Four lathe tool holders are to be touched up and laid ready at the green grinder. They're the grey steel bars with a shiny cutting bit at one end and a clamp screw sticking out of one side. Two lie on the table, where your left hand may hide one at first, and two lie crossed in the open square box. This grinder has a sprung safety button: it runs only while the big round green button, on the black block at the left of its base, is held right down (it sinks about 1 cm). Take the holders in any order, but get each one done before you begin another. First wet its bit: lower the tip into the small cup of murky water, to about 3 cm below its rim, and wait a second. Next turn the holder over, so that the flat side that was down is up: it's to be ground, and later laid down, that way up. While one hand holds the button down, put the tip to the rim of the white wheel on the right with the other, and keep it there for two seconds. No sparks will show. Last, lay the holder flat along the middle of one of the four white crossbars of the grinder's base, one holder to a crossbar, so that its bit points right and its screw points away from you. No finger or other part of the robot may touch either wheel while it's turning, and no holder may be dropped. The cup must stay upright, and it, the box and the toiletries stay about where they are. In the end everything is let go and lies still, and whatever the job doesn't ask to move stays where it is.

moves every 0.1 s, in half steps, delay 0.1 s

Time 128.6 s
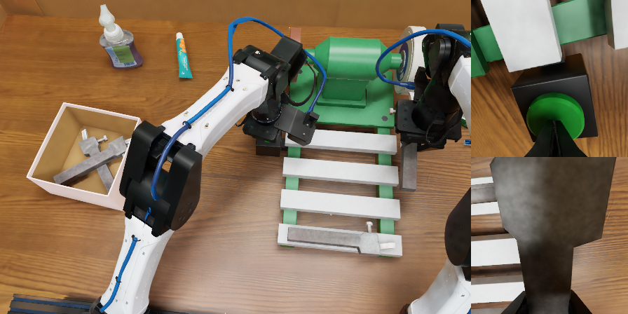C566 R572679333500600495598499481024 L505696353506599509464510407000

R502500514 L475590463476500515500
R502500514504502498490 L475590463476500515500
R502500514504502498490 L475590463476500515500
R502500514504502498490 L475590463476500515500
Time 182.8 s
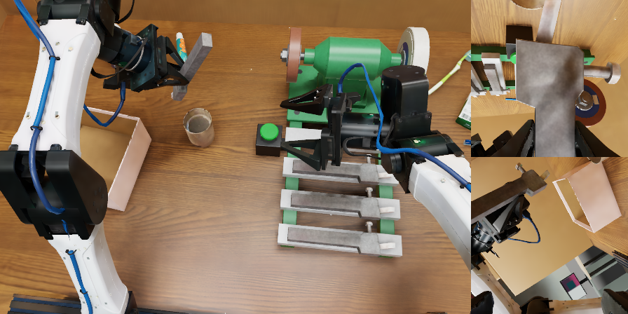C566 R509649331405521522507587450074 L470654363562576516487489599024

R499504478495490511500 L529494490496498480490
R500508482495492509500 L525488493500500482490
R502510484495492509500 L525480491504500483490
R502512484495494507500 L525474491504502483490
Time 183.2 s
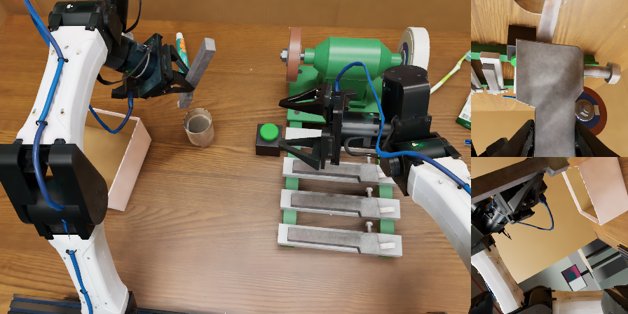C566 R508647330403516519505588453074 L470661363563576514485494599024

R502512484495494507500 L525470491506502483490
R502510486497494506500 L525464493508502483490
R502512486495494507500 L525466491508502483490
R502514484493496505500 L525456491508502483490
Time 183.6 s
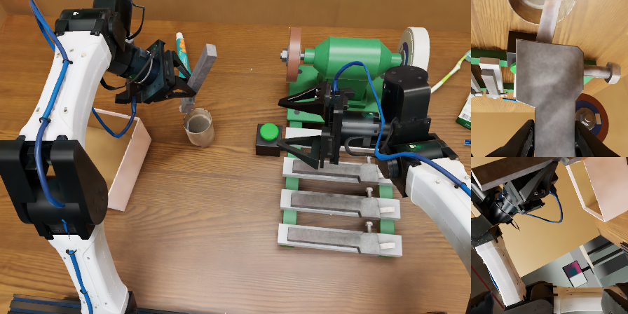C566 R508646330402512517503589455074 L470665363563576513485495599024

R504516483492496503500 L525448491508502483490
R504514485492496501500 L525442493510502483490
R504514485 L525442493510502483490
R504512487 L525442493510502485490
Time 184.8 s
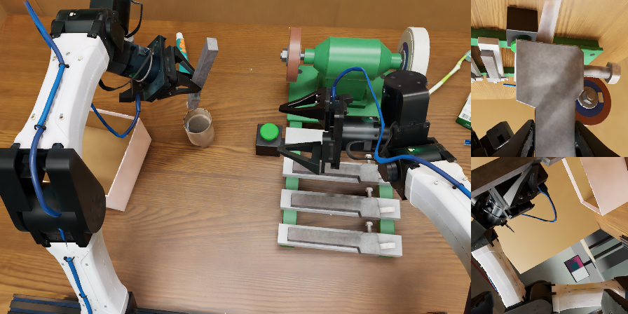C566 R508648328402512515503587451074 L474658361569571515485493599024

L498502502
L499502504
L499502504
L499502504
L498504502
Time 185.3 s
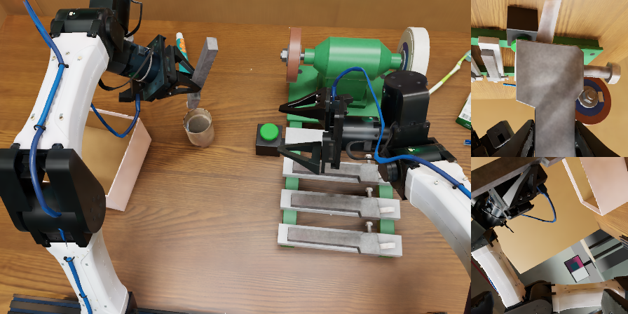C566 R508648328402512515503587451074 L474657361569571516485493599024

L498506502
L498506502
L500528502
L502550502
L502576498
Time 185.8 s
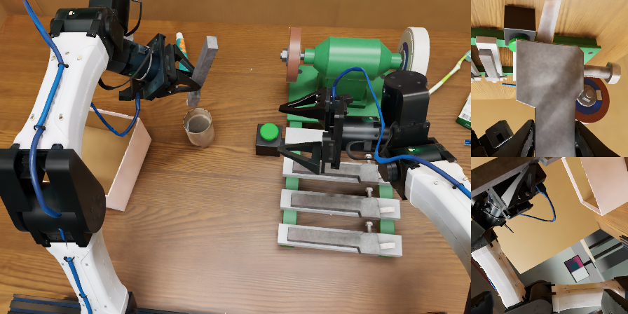C566 R508648328402512515503587451074 L474658363569570518485489598024

L502586488492500503490
L502564486494500503490
L500554486
L498550488
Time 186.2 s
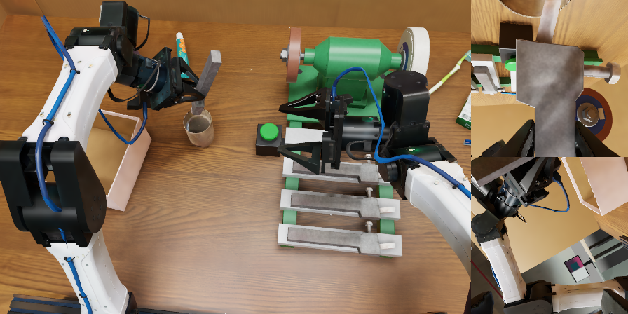C566 R508648328402512515503587451074 L474668363569570517486490598024

L498550488
L497544488
L496542486
L497540488
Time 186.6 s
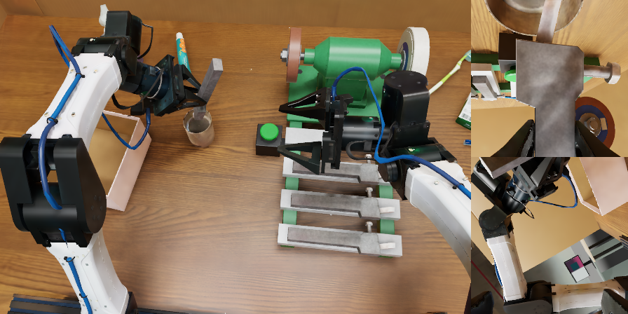C566 R508648328402512515503587451074 L475673363569570517486490598024

L497540488494500503490
L497538488494500503490
L497542488494500503490
L497542488494500503490
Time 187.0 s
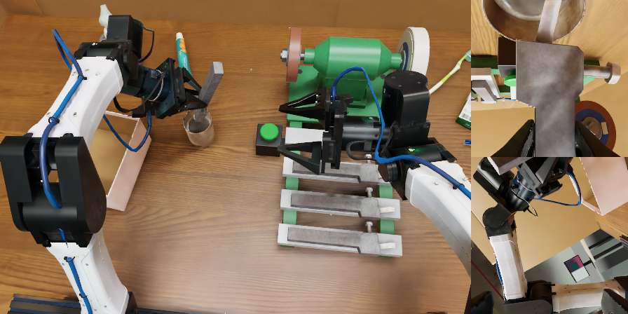C566 R508648328402512515503587451074 L475675363569570518486489598024

L497538488494500503490
L497534488492500503490
L497532488492500503490
L497530488492500503490
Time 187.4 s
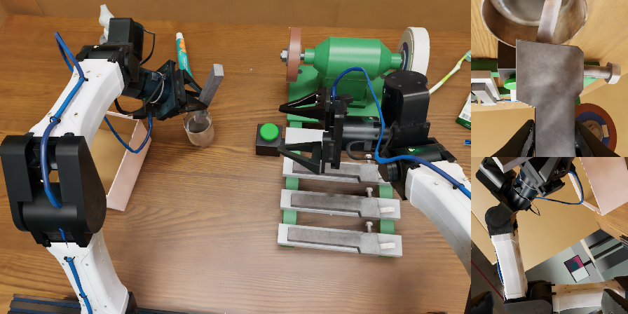C566 R508648328402512515503587451074 L475676363569570518486489598024

L497530488492500503490
L497528490494500503490
L497520494
L498510498
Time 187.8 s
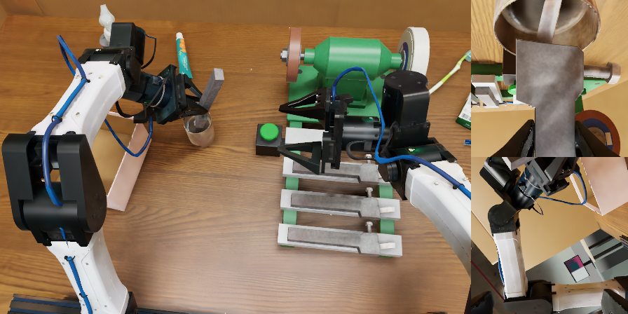C566 R508648328402512515503587451074 L474679361569571516486492599024

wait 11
L501486506504500499490
L502472514508500499490
L502458514508500499490
L502444514510500499490
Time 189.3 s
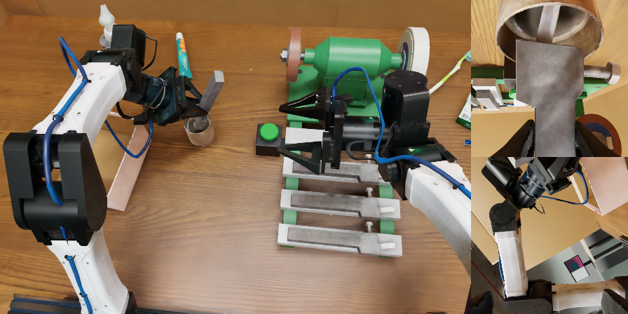C566 R508648328402512515503587451074 L474680361569571516486492599024

L502426516512500498490
L502414514514500498490
L503394508520504496490
L504378501525506493490
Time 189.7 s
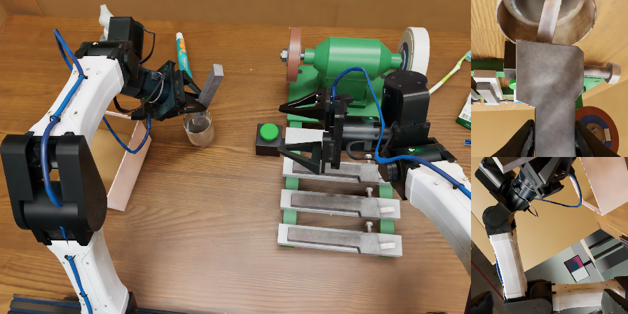C566 R508648328402512515503587451074 L474674362568571515486493599024

L506376497529508490490
L516380486540512485490
L525392473550514482490
L531416456552518479490
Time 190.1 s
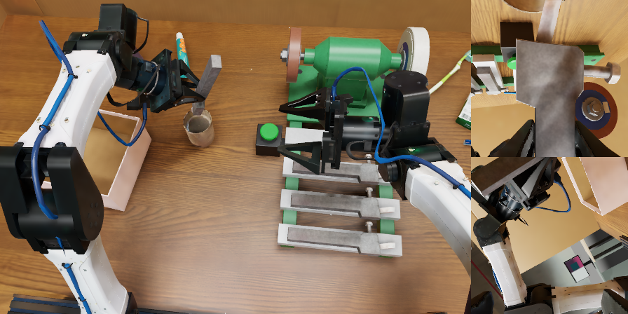C566 R508648328402512515503587451074 L475664361571567521489481598024

L533440443546520478490
L539456443544520478490
L541462442544522480490
L541460440542522481490
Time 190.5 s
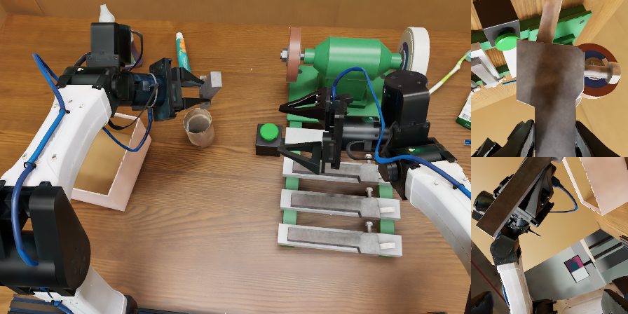C566 R508648328402512515503587451074 L480659354579552532494454589024

L539458441544522480490
L537458441546522480490
L537462441544522480490
L539464443542522481490
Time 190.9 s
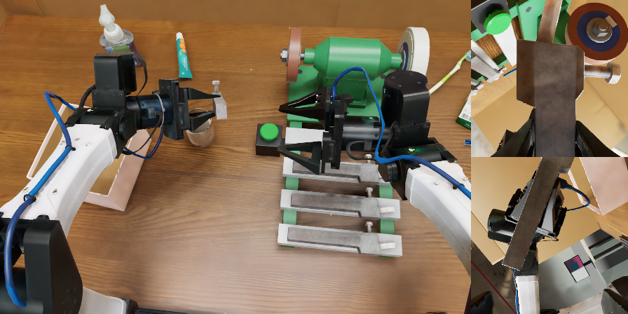C566 R508648328402512515503587451074 L484658348585538536497435576024

L541466442542520483490
L550468447538520483490
L557468455536518483490
L557472469525514487490
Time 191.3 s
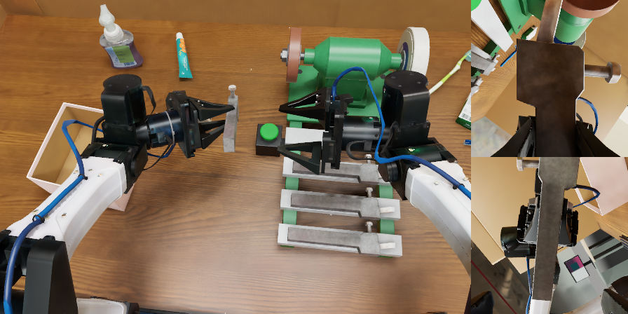C566 R508648328402512515503587451074 L493655340592519533498415553024

L552478479513508490490
L531484492505502493490
L514492502
L501500510496492499490
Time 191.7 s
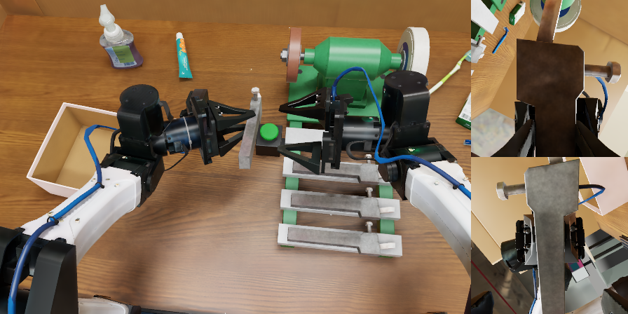C566 R508648328402512515503587451074 L500652335595512528498412547024

L500500512496492501490
R488500500 L500498514498492500490
R476500501 L500498514498492500490
R464502501 L500498512498494500490
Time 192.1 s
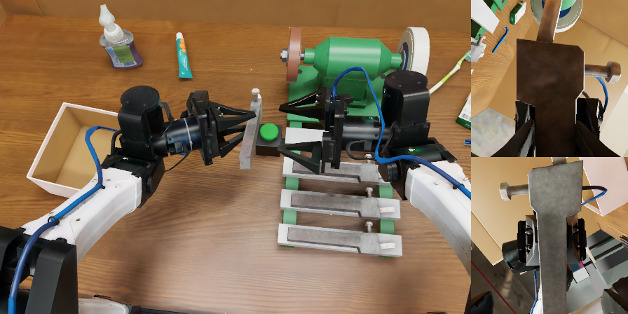C566 R508648329402512516502588452074 L500653336595513529497412548024

R458506499 L499496510
R466510498 L499494508
R470514500 L501492504
R470516502 L501492504
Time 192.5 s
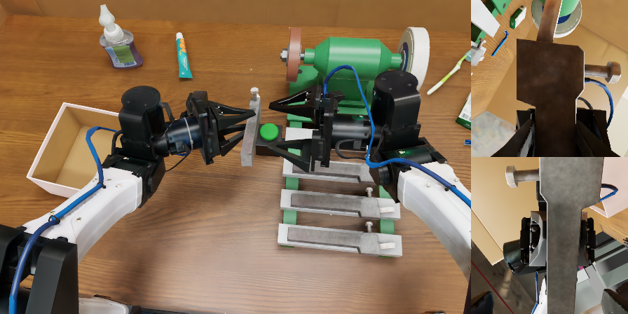C566 R503646329402511516502588453074 L499653337594514530497413549024

R468516502 L500492502
R474518503 L500492502
R476522505 L500492502
R474520505 L500492502
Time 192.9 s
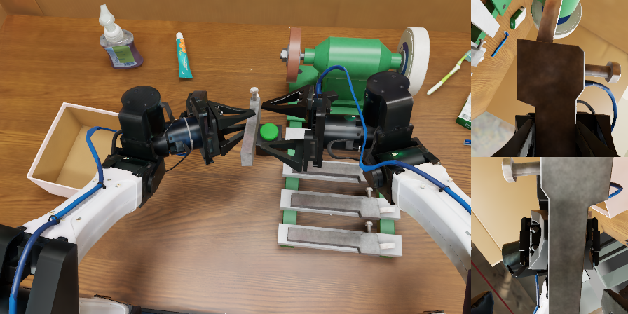C566 R501646329402511517502588453074 L499653337594514531497413549024

R470520504 L500492502
R470520504 L500494502
R476518503
R482516504
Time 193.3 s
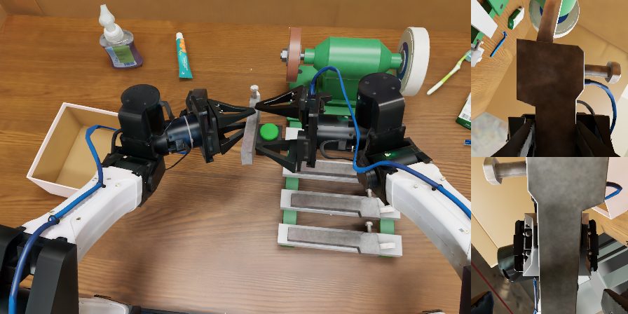C566 R498647329402511516502588453074 L500652337594513531496412548024

R486514504
R486514502
R486514502
R486514502
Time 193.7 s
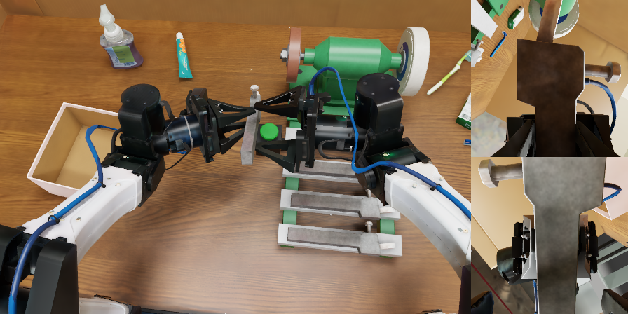C566 R497647329402512517502588452074 L500652337594513531496412548024

R490512501
R494504501
hold
hold
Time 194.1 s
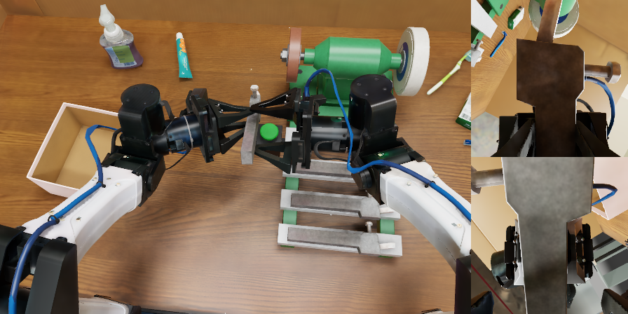C566 R496649329402512516503587451074 L500652337594513531496412548024

hold
hold
R500500502502502502460
R500498502502502502460
R500504500498500500460
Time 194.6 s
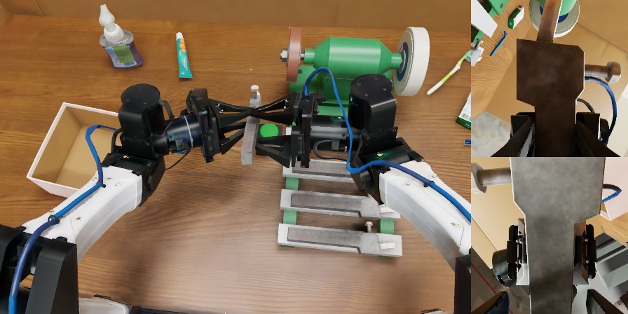C566 R496648330402511516502588453035 L500652337594513530497412548024

R502508498496500499465
R502504498498500500476 L500504498
R502502498498500500477 L500504498
R502504498498500500477 L500504498
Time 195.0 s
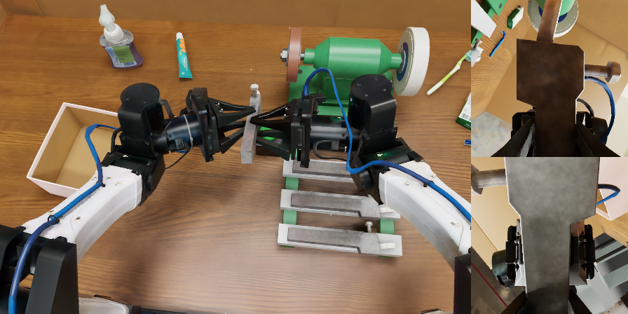C566 R496648330402511516502588452024 L500652337594513530496412548024

L500504498500500500522
L500504498500500500522
L500504498500500500518
R500486500 L498506498
R500486500 L498506498
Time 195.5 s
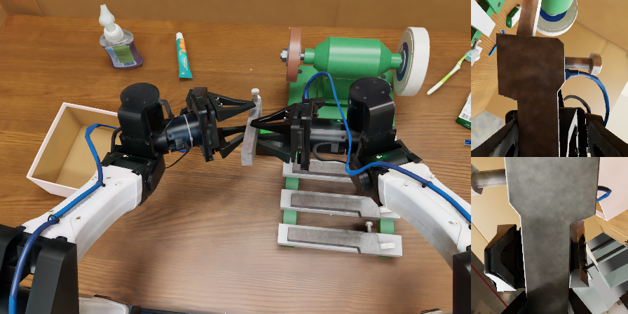C566 R496650329402512516503586450024 L500652337595512530496412547045

R500488500 L500506498
R500488500 L500506498
R500488500 L500506498
R500488500 L474508501495496509500
R500488500 L448510503492494515500
R516488498505498493490 L445508511493492525500
R532488498506496485490 L457496524502492532500
R544476494518494482490 L484500530505492540500
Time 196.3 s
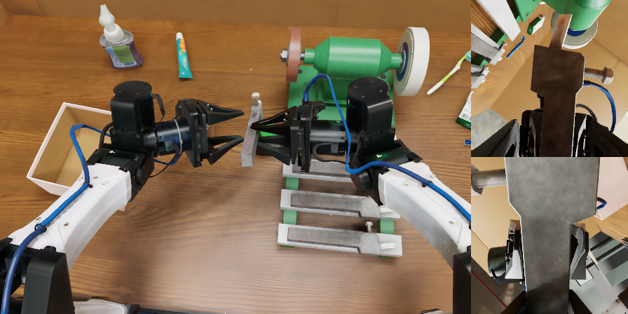C566 R498656328403520514508579439024 L493657336592528528505422562045

R551450502538490483490 L497512539504490546500
R550442498546486482490 L510526545500486548500
R550450496546482480490 L520544546494486551500
R556464493547478476490 L520556546489484554460
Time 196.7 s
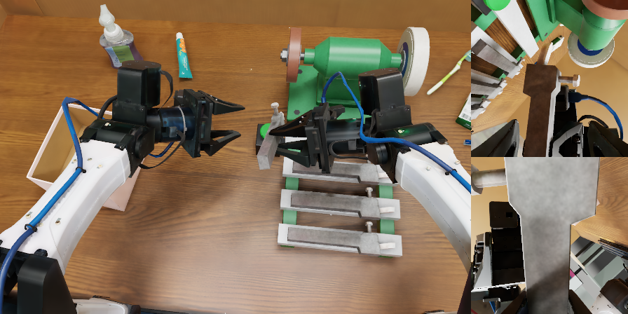C566 R507656326407535511521575437024 L496658339582549529519428566045

R562478498547478472490 L518556548487482554460
R571498505546476466490 L516554548489480554479
R577514506541478461490 L516554546487480554500
R556510509537480471490 L505542538491482541500
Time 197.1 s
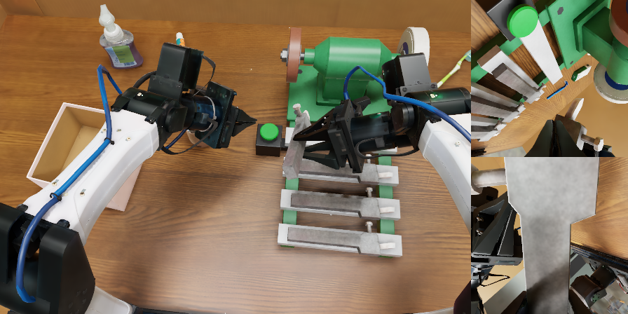C566 R517655323413549507538574444024 L501664343568568527532440573000

R557512507533480472490 L505542538491482539500
R564516500524480467490 L506544533485482542500
R555512501519486473490 L508538529488484536500
R561516502518486469490 L508544531489484538500
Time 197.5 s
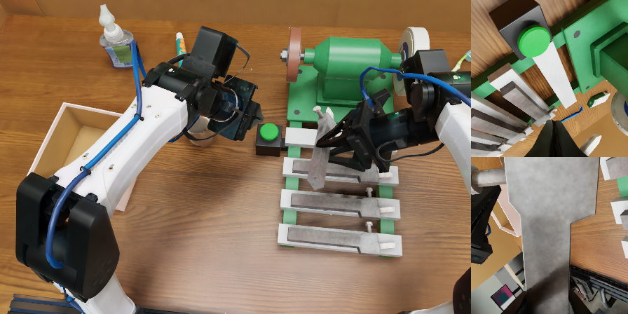C566 R527659323424564506555570455024 L504669347553582524539452579000

R568518497514486466490 L506546530485482542500
R554514497511488474490 L506540530490486535500
R562518498510486470490 L505548528490484535500
R570522493508486465490 L503552524487484540500
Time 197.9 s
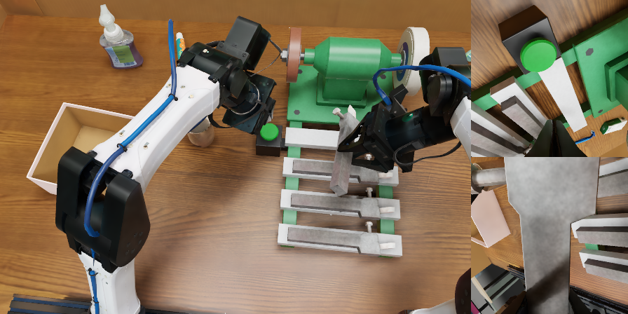C566 R538663322437577506570561463024 L507675350535592518542467585000

R558516495506488471490 L503544524490486534500
R564520494508488467490 L500562518490486534500
R571522491507488463490 L492572515490486535500
R559516491504490471490 L492562513492488531500
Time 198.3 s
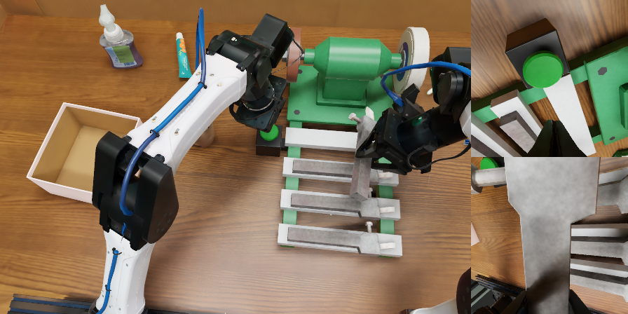C566 R546667321449586506581550468024 L510680352522597513542478588000

R569518485504490465490 L489560507493490527500
R574520483505490459490 L487552506497492523500
R560516482502492468490 L487538506498494516500
R566518484503490463490 L488538503498496514500
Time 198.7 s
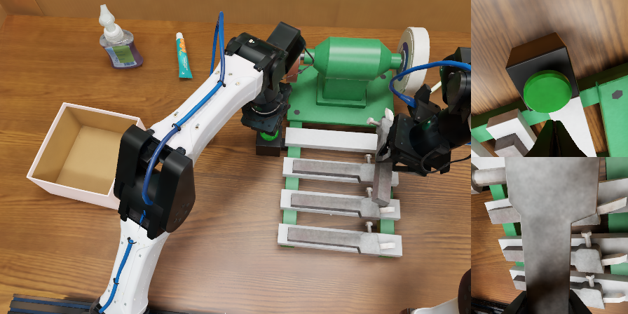C566 R558671321468594506590533472024 L510688353513599510541486590000

R567520486503490461490 L490536501500496512500
R559516487502492468490 L490534501499496510500
R550512496502492468490 L488538498498498512500
R543508507502492468490 L485540492496498513500
